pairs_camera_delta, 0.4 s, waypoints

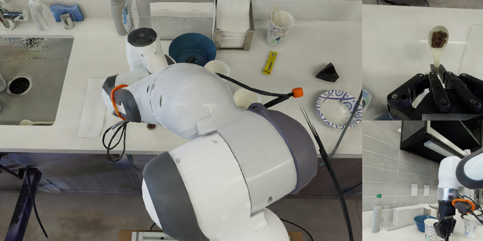R -93 -42 1006, -1 44 90, -100 -1 -1, 10. Camera 954, -1 -45 -89

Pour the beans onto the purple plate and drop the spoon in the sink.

position x=+1 y=-3 z=+0 rotation rx=-0.3 ry=+1.4 rz=+0.1 grip=-9
